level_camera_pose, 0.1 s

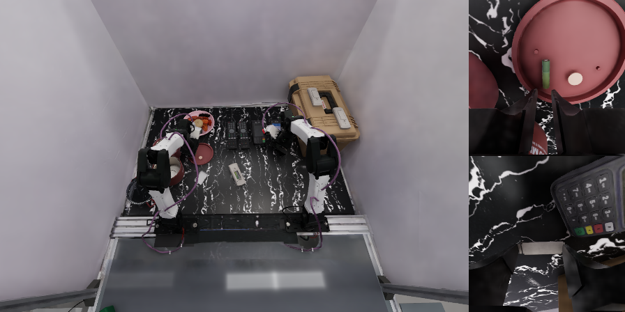R 267 921 576, -17 98 10, 48 0 88, 61. L -238 917 541, 9 95 31, 95 2 -31, 21. Camera 952, 0 86 50, 100 0 0
R567730394483598510548500588061 L441729385509595531595502469021

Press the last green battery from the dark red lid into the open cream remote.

R567730394482598510547499588056 L442729387511594534595501468021
